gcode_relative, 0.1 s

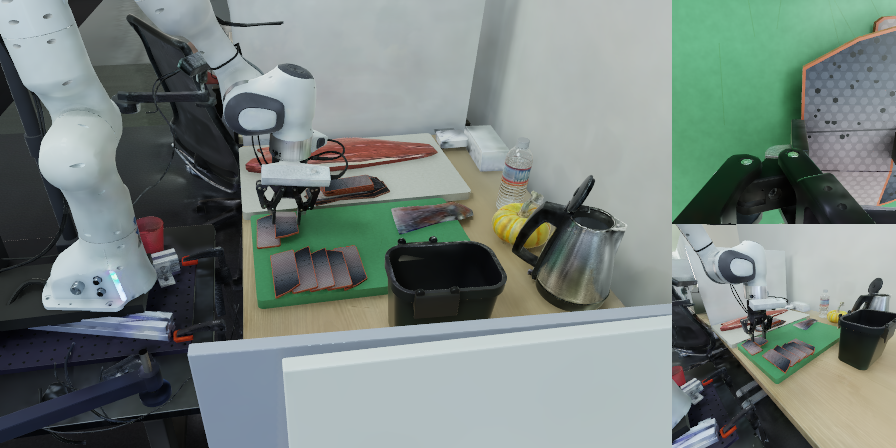R 356 59 53, -10 0 -99, -99 7 10, 51. Camera 285 -944 741, 15 81 -57, 98 -18 0

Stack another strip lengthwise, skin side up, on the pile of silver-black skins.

G91 G1 X4.4 Y3.3 Z9.7 A-0.3 B-0.4 C-3.8 S11.0
